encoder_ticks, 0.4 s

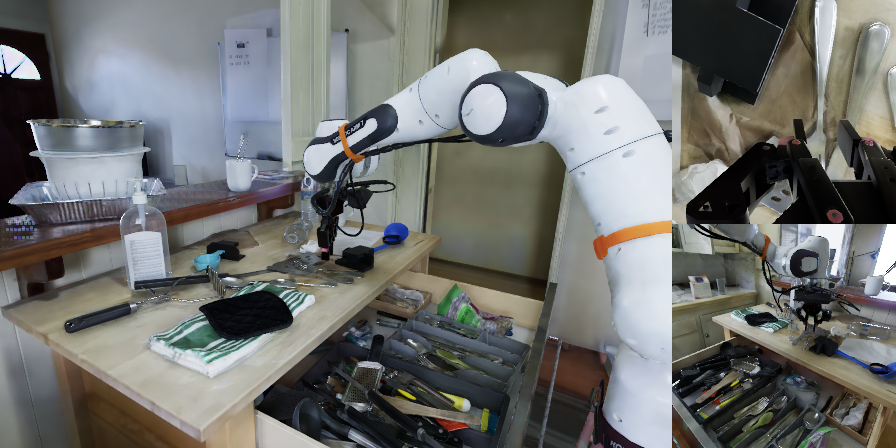R joints -10 33 -1 -85 0 121 -39, 710 -124 57, 5 0 -100, -47 88 -3, 33. Camera 26 629 430, 63 -73 -28, -75 -66 1
1938,2424,2042,1081,2053,3430,1610,33

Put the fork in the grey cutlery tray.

1938,2460,2042,1082,2052,3440,1610,34
